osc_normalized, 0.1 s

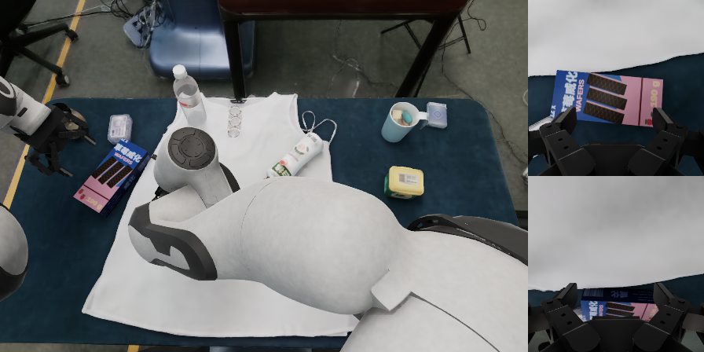R 447 212 151, 16 38 -91, -91 41 0, 85. L 515 438 153, -14 -32 -94, -91 41 0, 85. Camera 173 -27 878, 38 2 -92, 1 -100 -1

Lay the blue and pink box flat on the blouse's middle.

[0.014, 0.099, -0.035, 0.018, -0.004, -0.018, -1.00, 0.030, 0.034, -0.034, -0.012, 0.011, -0.010, -1.00]
